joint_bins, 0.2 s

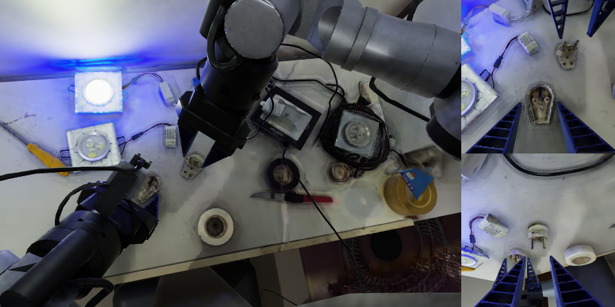R joints -58 -39 63 -87 -89 77 2, 258 -50 58, -33 27 -90, -64 -76 0, 36. L joints 14 33 -44 -127 0 47 81, 221 49 18, 50 -44 -74, -67 -74 -1, 53. Camera 135 6 623, 20 -20 -96, -17 -97 17

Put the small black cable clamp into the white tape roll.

126 132 130 123 133 127 137 85 137 142 133 109 132 131 127 134
